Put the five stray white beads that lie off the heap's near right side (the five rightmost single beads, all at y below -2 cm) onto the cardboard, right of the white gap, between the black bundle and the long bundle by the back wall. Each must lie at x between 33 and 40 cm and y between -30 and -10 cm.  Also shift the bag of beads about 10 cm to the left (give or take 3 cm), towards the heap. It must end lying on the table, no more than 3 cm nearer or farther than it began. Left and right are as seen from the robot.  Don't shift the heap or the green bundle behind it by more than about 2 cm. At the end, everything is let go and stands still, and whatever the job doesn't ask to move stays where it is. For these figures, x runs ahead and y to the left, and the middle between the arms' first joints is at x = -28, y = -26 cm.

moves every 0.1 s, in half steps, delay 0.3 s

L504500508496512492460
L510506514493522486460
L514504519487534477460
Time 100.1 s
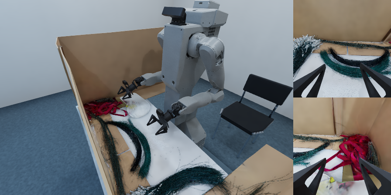C535 R444674505424537446442501582089e579660590 L509671404422535449445499583089e640661495

L518506517485534476471
L517506514487528479486
L519508522486538474500
L520510531483550464500
L525510541477564455500e571436309
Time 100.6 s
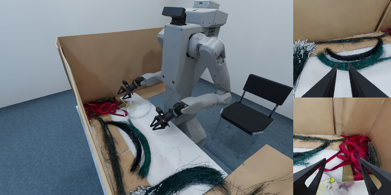C535 R444674505424537446442501582089e579660590 L511671408418543462464512592027e649659482

L531508543471576447500e564414263
L536512551465590438500e548386221
L541516561462604428500e522360184
L549524567456618419500e490336158
L560532569448630409500e455318141
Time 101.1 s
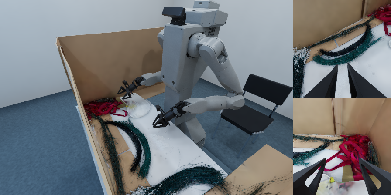C535 R444674505424537446442501582089e579660590 L513672415419556481494524597025e659653459

L571542567443640401500e420316147
L583554563437650393500e387324163
L594568547432654389500e363342192
L604582532427656383500e342366229
L612596513422656383500e333388269
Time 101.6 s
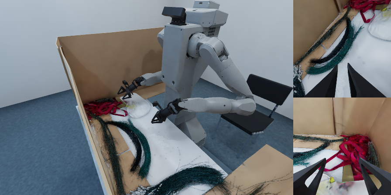C535 R444674505424537446442501582089e579660590 L511673428429570506539532586025e657644431

L615608501422656380500e321410300
L617616485421652381500e322426327
L614622471420646386500e321440350
L608624457425630396500e340448373
L603622447430614404500e358454392
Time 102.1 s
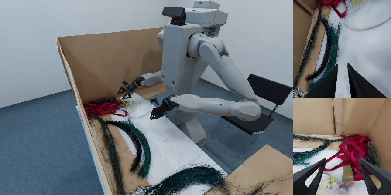C535 R444674505424537446442501582089e579660590 L511677438446582518570532564025e648637411

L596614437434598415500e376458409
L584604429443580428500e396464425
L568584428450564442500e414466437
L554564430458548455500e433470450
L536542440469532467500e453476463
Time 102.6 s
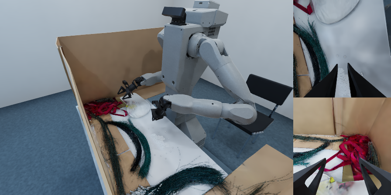C535 R444674505424537446442501582089e579660590 L517687443473594520593520530025e636635401

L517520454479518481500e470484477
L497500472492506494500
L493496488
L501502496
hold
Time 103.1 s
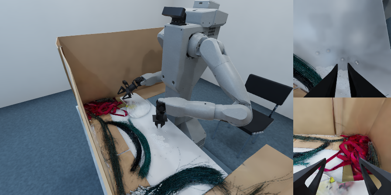C535 R444674505424537446442501582089e579660590 L525697435499600503600501503025e626631394

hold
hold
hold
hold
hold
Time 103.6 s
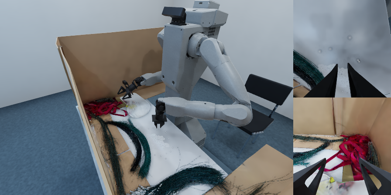C535 R444674505424537446442501582089e579660590 L524697434499600503600501503025e626631394

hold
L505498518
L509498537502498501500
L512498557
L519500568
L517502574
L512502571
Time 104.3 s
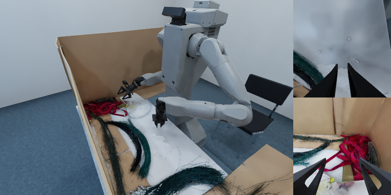C535 R444674505424537446442501582089e579660590 L526697436499600503600501504025e626631395

L507510551e487512505
L505518532e489506502
L498510511
L489500495
L492498494
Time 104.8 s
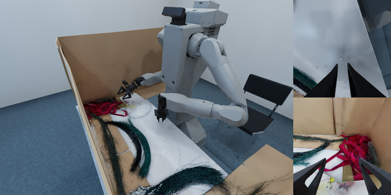C535 R444674505424537446442501582089e579660590 L530699453500600504600500503025e625635398

L495498497
L497498498
hold
hold
L497504498
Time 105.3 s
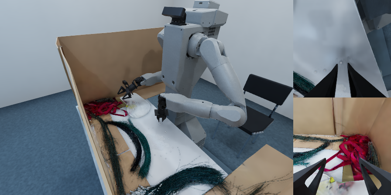C535 R444674505424537446442501582089e579660590 L530700453500600505600500503025e624636398

L495510497
L495512497
L495514497
L496514499
L499514502
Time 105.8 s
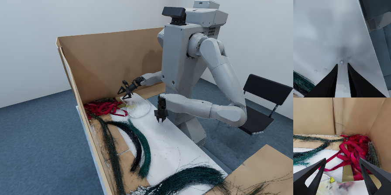C535 R444674505424537446442501582089e579660590 L529701452500600504600500504025e624636398

L502512501
L503512502
L504512501e496496495
L504514501e496496495
L506512499
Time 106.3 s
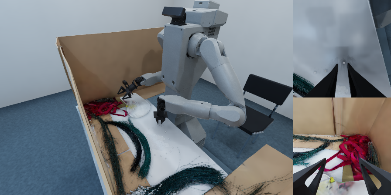C535 R444674505424537446442501582089e579660590 L528703451499600503600501504025e623636399

L501510496
L499510497
L501512498
L502514497
L500500500
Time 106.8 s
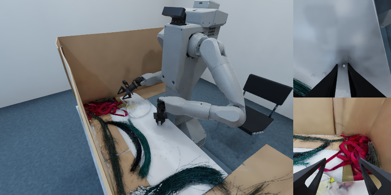C535 R444674505424537446442501582089e579660590 L528706451499600504600501504025e623636398

L500500500
hold
L503502502
L503502502
L503504502501500498474
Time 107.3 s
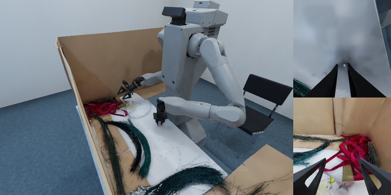C535 R444674505424537446442501582089e579660590 L528706450499600504600501504025e623636398

L503504502501500498474
L502494501500500500488
L502484501
L500466500
L497452501
